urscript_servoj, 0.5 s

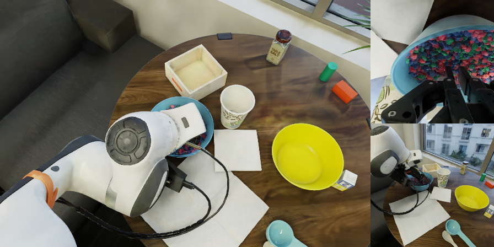R joints 9 1 6 -136 -2 169 0, 606 160 60, 50 13 -85, -26 96 -1, 14. Camera 353 -57 742, 35 29 -89, 65 -76 1
servoj([0.1492, 0.0101, 0.1039, -2.3721, -0.0422, 2.9500, 0.0040])
rq_move(214)

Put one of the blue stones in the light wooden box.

servoj([0.1524, -0.0201, 0.1016, -2.4065, -0.0330, 2.9566, 0.0048])
rq_move(213)
